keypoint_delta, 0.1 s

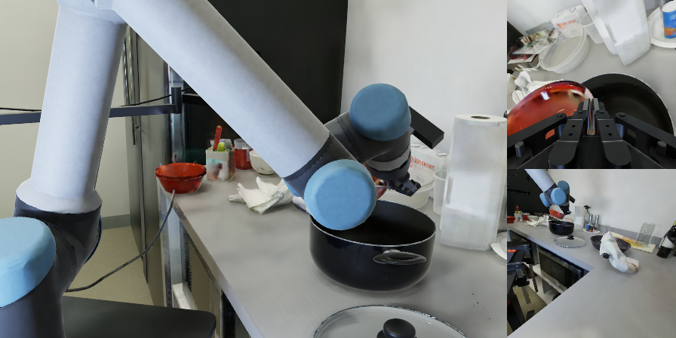R 255 257 820, 31 58 76, 61 49 -62, 4. Camera 455, 0 27 96, 100 0 0

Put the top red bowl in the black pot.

R491509508523507486518499489
